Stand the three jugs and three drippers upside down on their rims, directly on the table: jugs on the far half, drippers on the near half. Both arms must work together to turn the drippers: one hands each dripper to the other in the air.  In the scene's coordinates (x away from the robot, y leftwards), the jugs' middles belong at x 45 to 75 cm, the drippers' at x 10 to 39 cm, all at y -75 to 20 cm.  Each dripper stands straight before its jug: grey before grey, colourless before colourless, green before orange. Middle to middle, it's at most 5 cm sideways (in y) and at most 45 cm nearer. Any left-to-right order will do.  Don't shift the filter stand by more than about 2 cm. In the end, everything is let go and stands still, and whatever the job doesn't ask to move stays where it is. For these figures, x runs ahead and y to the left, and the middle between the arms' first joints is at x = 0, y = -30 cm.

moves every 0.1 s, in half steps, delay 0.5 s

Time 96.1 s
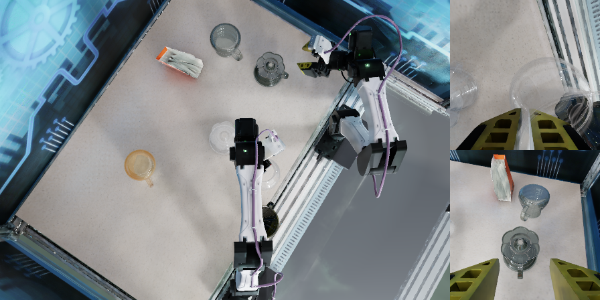C581 R556794372416548526529499596048 L530806290528596509563489423008

R471512447448508517500 L488462534512446468493
R470508452452508518500 L488460536514446466493
R470508457454510518500 L489458540514448466493
R471506459456512518500 L487458540513448464493
R469504466458514518500 L485456542515450462493
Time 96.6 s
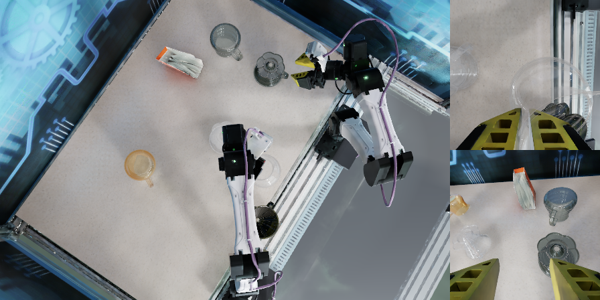C581 R550791360411543516528525592048 L526800290533592519583481448008

R470504472458516516500 L485456542515450462493
R469504480458518516500 L485454542517452459493
R470502484460520515500 L486454544517454459493
R468498488462522517500 L484452546517454458493
R469496492464524517500 L482452549518456455493
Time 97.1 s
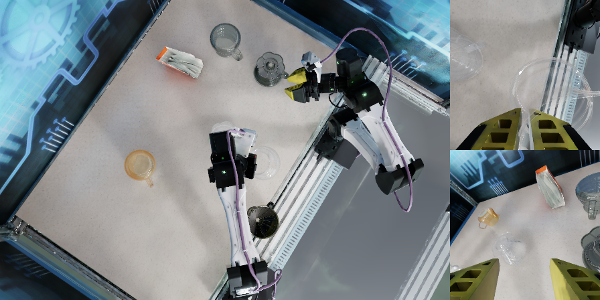C581 R544789347406533504522551583048 L522795293538586533592468477008

R469494496466526518500 L480450549518458455493
R470492500468528518500 L478450547520460453493
R470490502470528518500 L478446547520462453493
R470488504470528520500 L478446547520464453493
R471486506471530522500 L478444549522466453493
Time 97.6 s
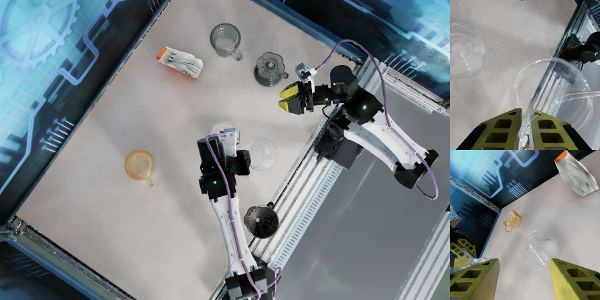C581 R539789336403525495515572568048 L517792296542578546587451506008

R471484506471530522500 L476444547522468451493
R470480504469530524500 L474444546522468451493
R468478504467530524500 L472444546522470449493
R466482502465530525500 L472442546524474451493
R464484499463530525500 L472442546524476449493
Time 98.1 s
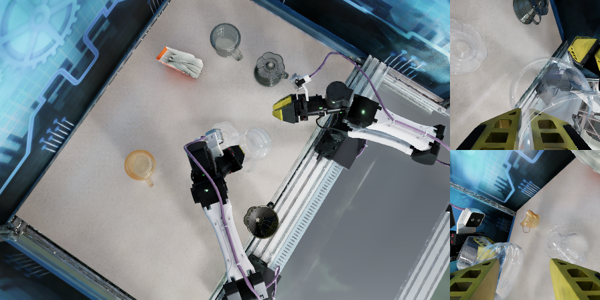C581 R533788327402517492511586550048 L512789301545567559564430530008

R465480496463530527500 L469440544524480449493
R467474496459530529500 L469442544524482449493
R469470496457530530500 L467442543524484449493
R471468498458530532500 L467450541520488451493
R478470501459528529500 L469458538518492455493
